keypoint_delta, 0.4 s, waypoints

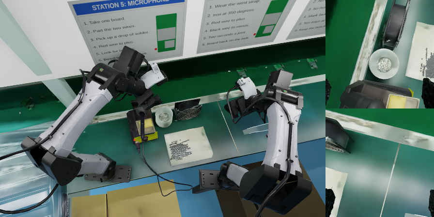R 301 625 360, -24 84 48, 90 1 44, 94. L -35 567 372, 51 81 28, 45 2 -89, 90. Camera 824, 0 88 48, 100 0 0

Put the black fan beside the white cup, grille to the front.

R500500500496501497504500502 L446487466504496523484502501
